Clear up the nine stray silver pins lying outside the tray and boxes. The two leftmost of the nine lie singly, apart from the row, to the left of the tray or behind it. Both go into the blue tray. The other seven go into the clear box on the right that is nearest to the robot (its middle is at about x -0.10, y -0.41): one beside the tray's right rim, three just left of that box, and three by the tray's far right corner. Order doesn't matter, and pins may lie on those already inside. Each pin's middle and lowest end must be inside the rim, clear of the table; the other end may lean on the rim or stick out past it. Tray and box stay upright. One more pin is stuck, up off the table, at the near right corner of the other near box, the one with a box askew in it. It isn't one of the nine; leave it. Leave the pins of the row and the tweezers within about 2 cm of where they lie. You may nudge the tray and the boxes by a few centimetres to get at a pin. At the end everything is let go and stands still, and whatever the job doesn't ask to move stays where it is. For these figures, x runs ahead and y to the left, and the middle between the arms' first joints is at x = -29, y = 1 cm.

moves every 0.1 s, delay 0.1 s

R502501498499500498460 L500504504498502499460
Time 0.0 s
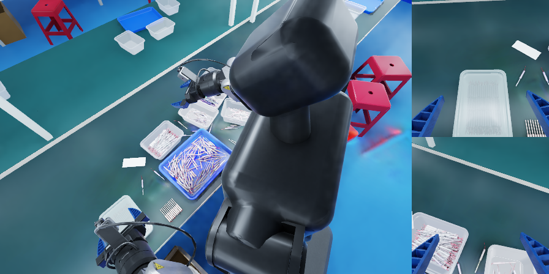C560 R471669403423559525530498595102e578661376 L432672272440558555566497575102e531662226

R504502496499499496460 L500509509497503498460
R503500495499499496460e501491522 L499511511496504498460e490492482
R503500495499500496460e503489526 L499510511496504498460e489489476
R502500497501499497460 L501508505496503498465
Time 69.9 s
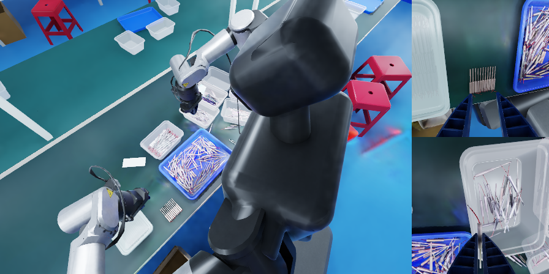C560 R493704406508599510563487577005e540601415 L448695293520594526558467575029e462609220

R524500505499498500496
R530500506499496501496
R539500509500496500496
R525500504
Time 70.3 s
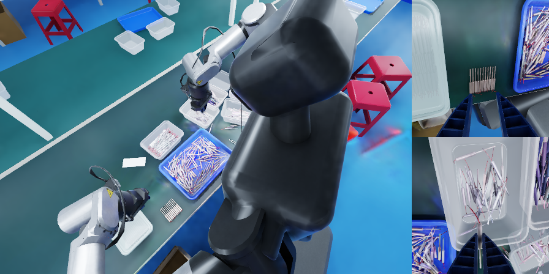C560 R505704408506599510559488580005e550598419 L448695293520594526558467575029e462609220

R525500504499498500496
R530500506499496501496
R539500509499496499496
R525500504e523498503
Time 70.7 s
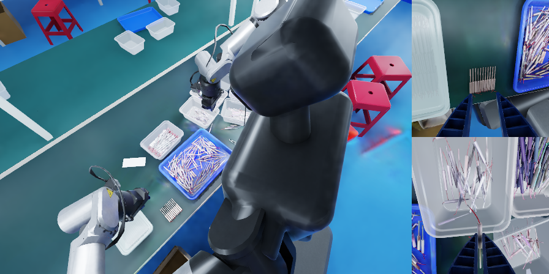C560 R516704411506599509555489583005e560594422 L448695293520594526558467575029e462609220

R524500505499498500496e525498502
R530499505499497501496
R538499508499497500496
R525500504
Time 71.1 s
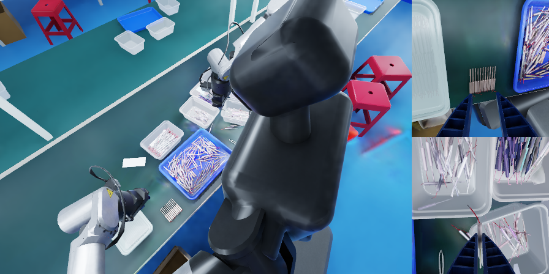C560 R527704414504600508551491585005e571592422 L448695293520594526558467575029e462609220

R525504505500498500496
R529507505499496501496
R539508506499497499496
R528518504
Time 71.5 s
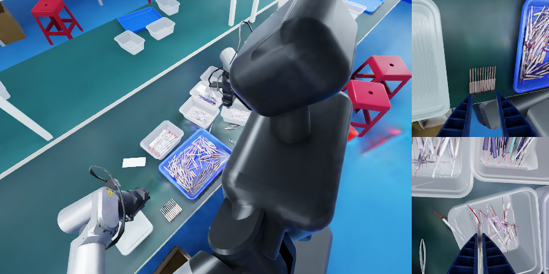C560 R538706416503600508548492588005e578589422 L448695293520594526558467575029e462609220

R516525500499499499496
R510525499
R506514500
R504512500500499500496
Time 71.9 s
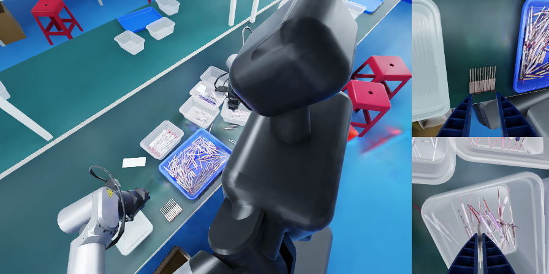C560 R543715417504600507547492588005e579592422 L448695293520594526558467575029e462609220

R502513500
R505513499e502512500
R504511499e503511500
R503508500
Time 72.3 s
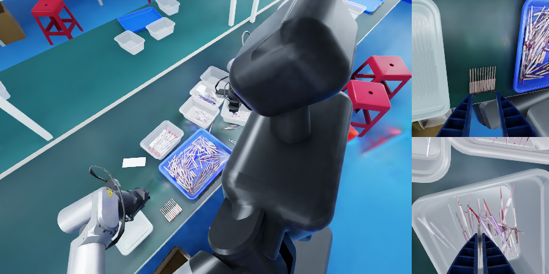C560 R544720417503600507546492589005e579595422 L448695293520594526558467575029e462609220

R501506500
R500506500
R501507500
R502507500
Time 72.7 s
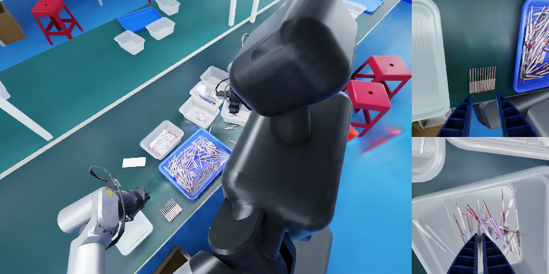C560 R544722417503600507546492589005e579597422 L448695293520594526558467575029e462609220

R502505500
R501502499
hold
hold
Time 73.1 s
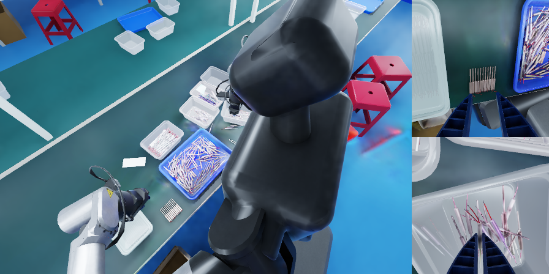C560 R545723417503600507546492588005e578598422 L448695293520594526558467575029e462609220

hold
R500501500500499500514
R500500500500499500508
hold
hold
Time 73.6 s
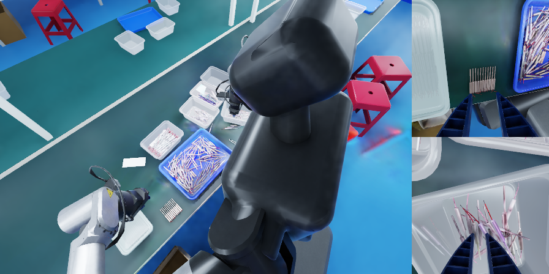C560 R545723417503600507545492589013e578598422 L448695293520594526558467575029e462609220

hold
hold
hold
R493486495500498499500
R486473490501497499500
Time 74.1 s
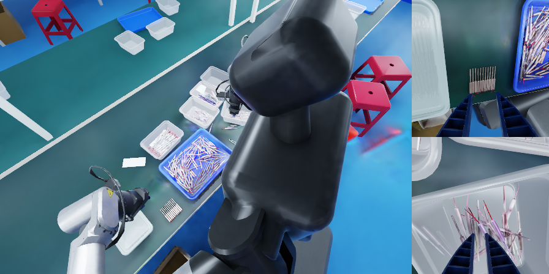C560 R545722416505600507544492589013e578597422 L448695293520594526558467575029e462609220

R475461487501495500500
R473455484501494500500
R477455484503491500500
R486459483504488498500
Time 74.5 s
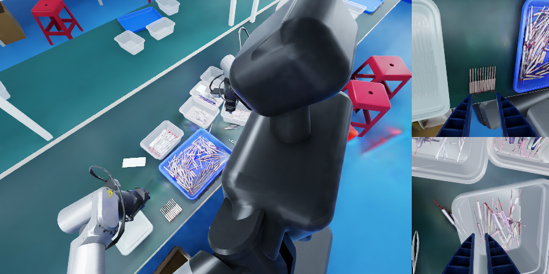C560 R537705410506599510536489593013e577592422 L448695293520594526558467575029e462609220

R504476486504485497500
R517492490504483497500e507501499
R516512487504485495500e496520502
R504527483503486495500
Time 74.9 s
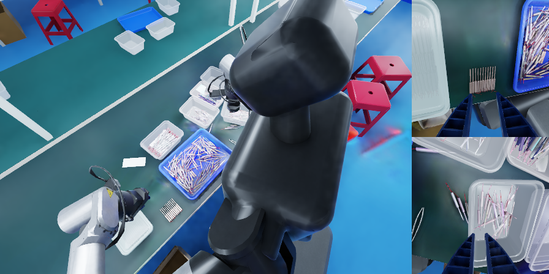C560 R540700406508598519514480597013e576592422 L448695293520594526558467575029e462609220

R499522485501490497500
R496520490501495498500
R490522493502496499500
R489523491501496499500
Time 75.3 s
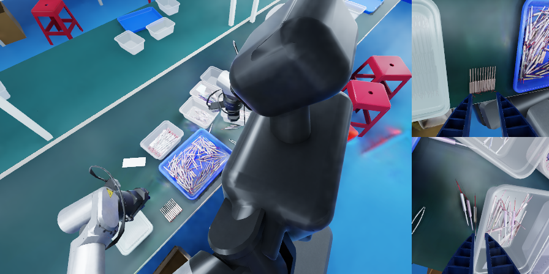C560 R537710401508597522502478598013e569603422 L448695293520594526558467575029e462609220

R495513495
R496510496500498499500
R495511498501498499500
R495511497501498499500
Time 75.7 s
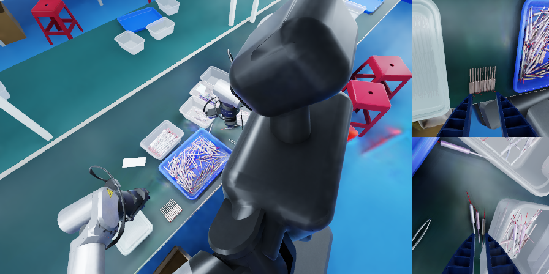C560 R534715399508597523498477597013e564609421 L448695293520594526558467575029e462609220

R496510497
R497508498500499499500
R498506499501498499500
R498506498
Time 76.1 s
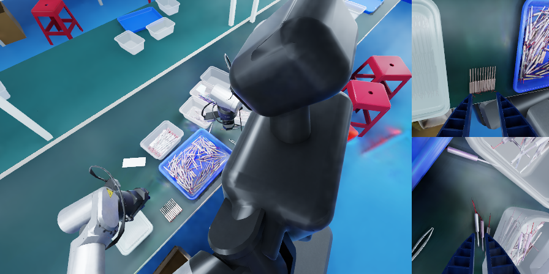C560 R533718398509597524496477597013e562613420 L448695293520594526558467575029e462609220

R497506498
R497505499
R498504499500499500500
R500503500
